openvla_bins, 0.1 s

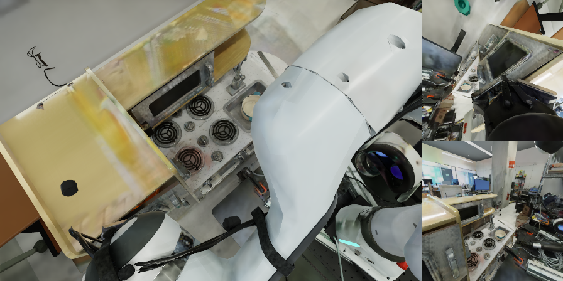R -166 187 531, -14 -6 99, -98 -16 -15, 0. Camera 973, 0 -33 -95

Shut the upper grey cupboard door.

128 127 128 129 127 128 0
